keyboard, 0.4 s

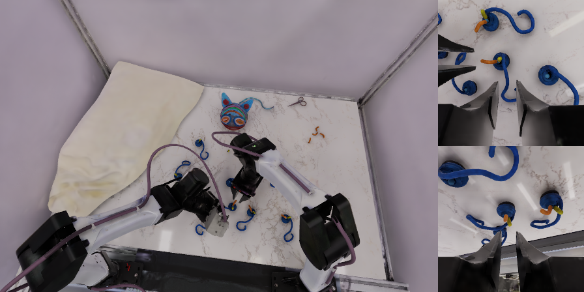R 74 791 196, -7 99 -12, 82 -1 -57, 18. L 10 794 158, 74 65 -14, -48 39 -79, 22. Camera 864, 1 90 44, 100 -1 0

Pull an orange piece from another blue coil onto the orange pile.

R> a2 f5 s1 L> f5 w3
